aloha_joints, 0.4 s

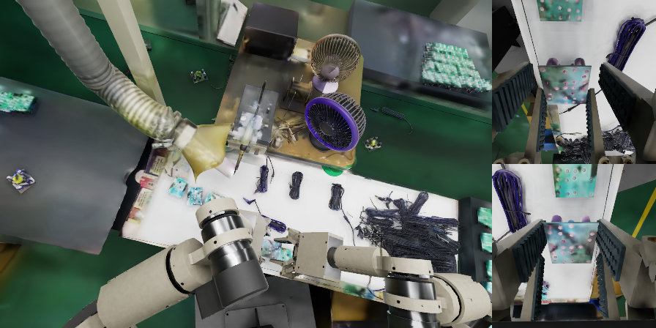R joints 143 -113 28 80 38 -96 10, 330 -4 76, 13 36 -92, -94 34 0, 42. L joints -125 -112 149 -82 -36 99 -143, 343 30 78, -13 -35 -93, 94 -35 0, 55. Camera 325 140 703, 35 -13 -93, -11 -99 10
[-2.189, -1.946, 2.592, -1.431, -0.636, 1.732, -2.504, 0.73, 2.495, -1.975, 0.483, 1.394, 0.670, -1.683, 0.179, 0.55]

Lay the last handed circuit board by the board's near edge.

[-2.232, -1.846, 2.503, -1.545, -0.712, 1.824, -2.473, 0.74, 2.472, -1.930, 0.479, 1.472, 0.670, -1.708, 0.190, 0.00]
